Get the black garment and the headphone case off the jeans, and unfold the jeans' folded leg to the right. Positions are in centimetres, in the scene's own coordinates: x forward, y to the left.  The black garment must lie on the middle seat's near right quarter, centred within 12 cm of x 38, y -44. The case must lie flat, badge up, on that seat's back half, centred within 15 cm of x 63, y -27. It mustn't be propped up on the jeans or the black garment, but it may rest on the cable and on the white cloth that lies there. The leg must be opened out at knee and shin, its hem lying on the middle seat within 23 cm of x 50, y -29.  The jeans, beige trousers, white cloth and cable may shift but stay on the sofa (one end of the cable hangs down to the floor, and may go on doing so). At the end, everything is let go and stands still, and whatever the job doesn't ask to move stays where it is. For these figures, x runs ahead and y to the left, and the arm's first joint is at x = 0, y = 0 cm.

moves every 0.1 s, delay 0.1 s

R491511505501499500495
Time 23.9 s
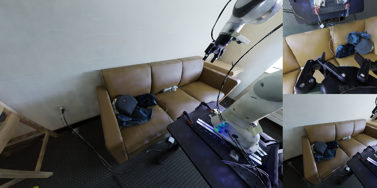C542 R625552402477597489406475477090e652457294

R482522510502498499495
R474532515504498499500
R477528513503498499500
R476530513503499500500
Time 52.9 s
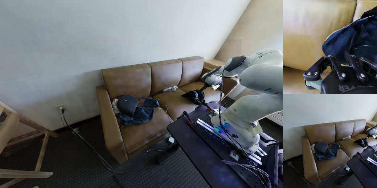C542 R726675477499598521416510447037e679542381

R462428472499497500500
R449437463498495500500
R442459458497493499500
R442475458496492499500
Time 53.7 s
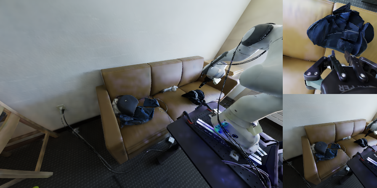C542 R700652464495599516423506436037e671505380

R466489484500493496500
R474490489500495496500
R472489489500494496500
R471488489500494496500
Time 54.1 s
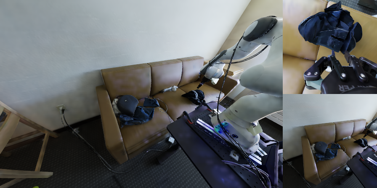C542 R689650458495599514428506431037e667499379

R468488488500493496500
R476490492500495496500
R475489492501495496500
R473489491501495496500
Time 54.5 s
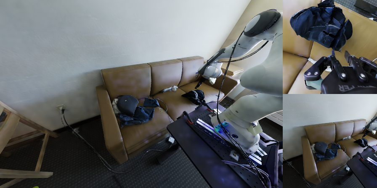C542 R678648453495599511434505425037e662494378

R469489489500494496500
R477491493501496496500
R475491494501496496500
R474491493501496496500
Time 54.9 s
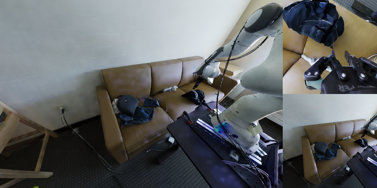C542 R667646448495599509440504420037e657490377

R469491491501496496500
R477492496501497496500
R475492495502496496500
R473492495502495496500
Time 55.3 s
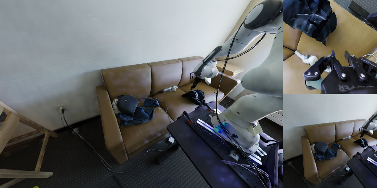C542 R657645443495600507445503416037e651487376

R469492492502494496500
R476493497502497497500
R474493497503496497500
R473494496503495497500
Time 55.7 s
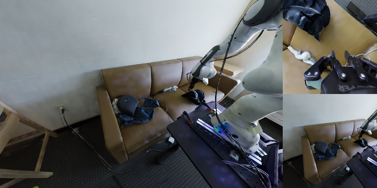C542 R646644437496600506452503412037e645484375

R468495494504493497500
R476495498504495497500
R473496497504495498500
R471496497504494498500
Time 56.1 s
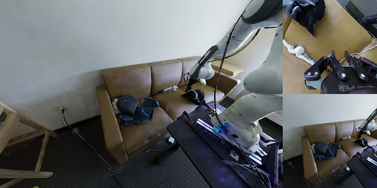C542 R636644432496600505460504408037e640482373

R467496495504493498500
R474496500504495498500
R472497499504495498500
R470497498504495498500
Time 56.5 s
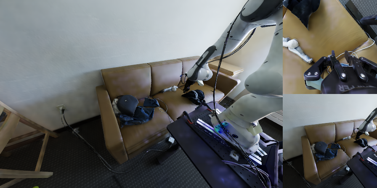C542 R626644426497600505468504405037e634481372

R465498496504493498500
R472497500504495499500
R470497500504495499500
R469498500504494499500
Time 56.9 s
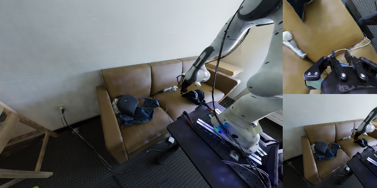C542 R616644420497600505477504403037e628480371

R464498498504493499500
R471498502504495499500
R468498500505495499500
R466498500505495499500
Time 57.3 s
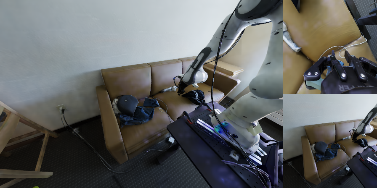C542 R607645415497600505485504401037e621480369

R461498497505493499500
R468498501504495499500
R466498501504495500500
R465498501504495500500
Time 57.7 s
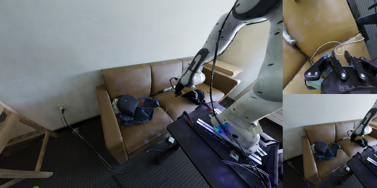C542 R597645409497600505494505400037e614480367

R460499499504493500500
R467499503504495500500
R464499501505495500500
R462500500505495500500
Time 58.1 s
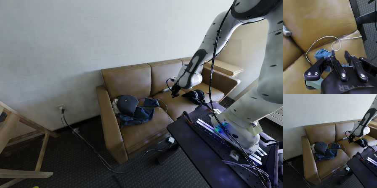C542 R587645404497600505503505400037e608480364

R457500498504493500500
R464501501504495501500
R462501501504495501500
R460502502504495501500
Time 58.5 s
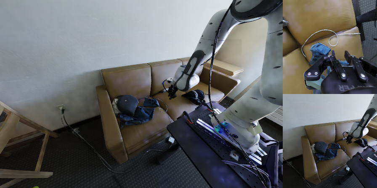C542 R577645398497600505512505401037e602480359

R455502500504494500500
R461502505504496500500
R457503504504495500500
R455505503503494500500
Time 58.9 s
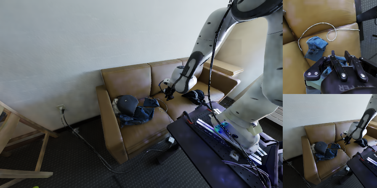C542 R568645393497600506520506402037e597480355

R451506500503493500500
R459507504502495500500
R457508502502495499500
R455509501502495499500
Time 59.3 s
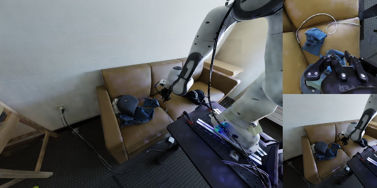C542 R558644388496600506529507404037e592481351

R449510499502493499500
R456509502502495499500
R455510501502495499500
R453510500503494499500
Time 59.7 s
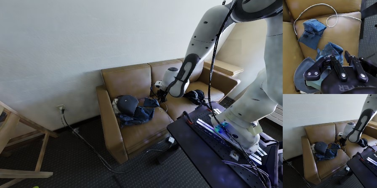C542 R548645383496600506536507407037e588482347

R448510498503493499500
R456509501503495499500
R453510500502495499500
R452510499502494499500
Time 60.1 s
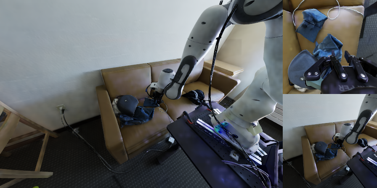C542 R538645378496600506544507411037e583483343

R447510497502493499500
R454510500502495499500
R451511498502494499500
R449513496502493499500
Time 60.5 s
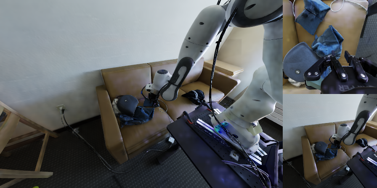C542 R528646374496600506552507415037e580486340

R444514493502492500500
R451514496502494500500
R450516496502496500500
R448518495
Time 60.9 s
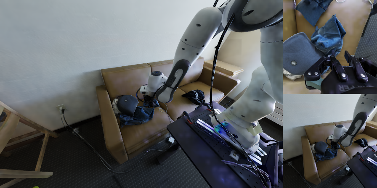C542 R518647369496600505559507420037e576489338

R443520493
R451518496
R450521495
R448523495
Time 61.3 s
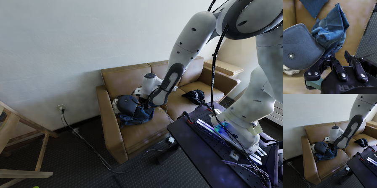C542 R508650364496600505561507421037e572494335

R446525495
R451523496
R454523497
R458521498
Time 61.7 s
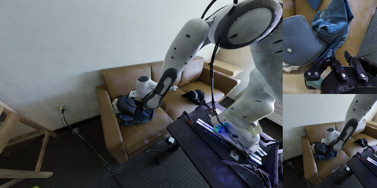C542 R498654361496600506561507421037e568499333

R461519499
R464518500
R467516500
R471515501
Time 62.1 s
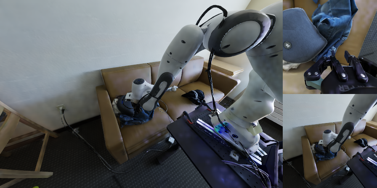C542 R492657359496600506561507421037e565504332

R473514501
R474513501
R475512501
R475512500
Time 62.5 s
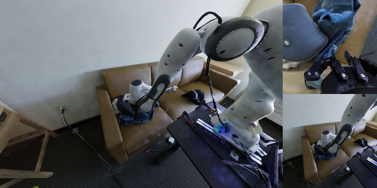C542 R489658358496600506561507421037e564507332

R477511501
R480510501
R482509502
R484508503
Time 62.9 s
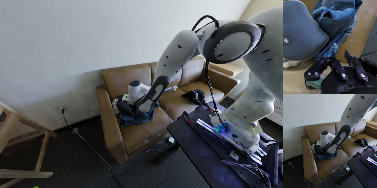C542 R487659358496600506561507421037e563509331

R485508503
R485508503
R485506503
R485503504
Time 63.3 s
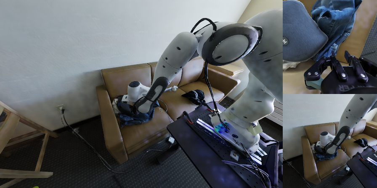C542 R487661357497600506559506420037e563510331

R487499505
R491496506
R495495504
R499496503
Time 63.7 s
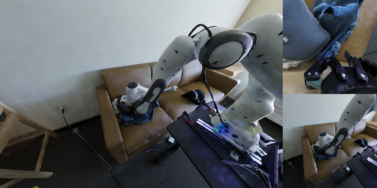C542 R483662358496600507559508419037e562513331

R502498501
R503499499
R503499499
R503499499
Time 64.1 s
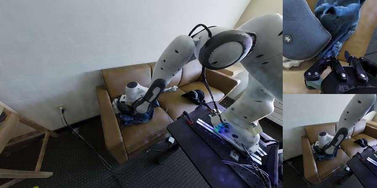C542 R483662359496600507559508420037e562513331

R503499499
R503499499
R503499499
R503499499
R502499499
R501498499
R501498499
R500498499
R496512496
R492526494
R492526494
R486537493
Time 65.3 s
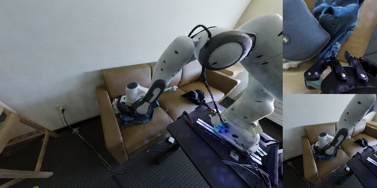C542 R484664357497600507559507420037e561515330

R481544494
R480539497
R480540498
R481538499
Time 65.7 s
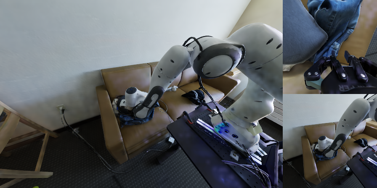C542 R483673355498600507559507420037e559522330

R481533500
R483531501
R485528502
R487526502
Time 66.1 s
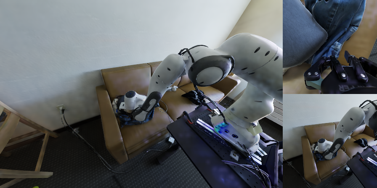C542 R481680355497600507559508420037e558529330

R489521502
R490519502
R491518502
R491518502
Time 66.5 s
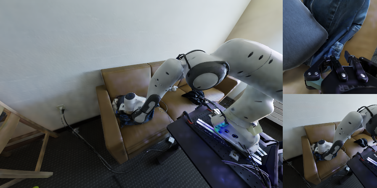C542 R480683355497600508559508420037e558534330

R492519502
R492519503
R493516503
R493513503
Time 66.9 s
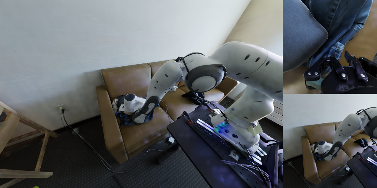C542 R480686355496600508559508420037e558536330

R493511503
R494509503
R494509502
R495509502
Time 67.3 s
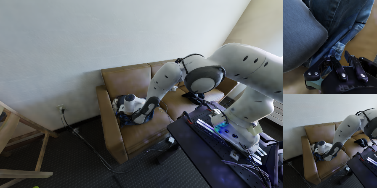C542 R479686355496600508559508420037e558538330

R495508502
R495506502
R496503501
R497501500
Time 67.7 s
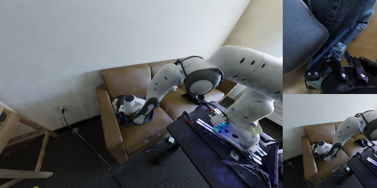C542 R478688356497600508559508420037e558540330

R498501499
hold
hold
hold
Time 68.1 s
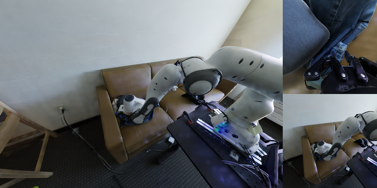C542 R478688356496600507558508419037e558540330

hold
hold
R500500499500500500464
R500500499500500500464
R501500499500500500467
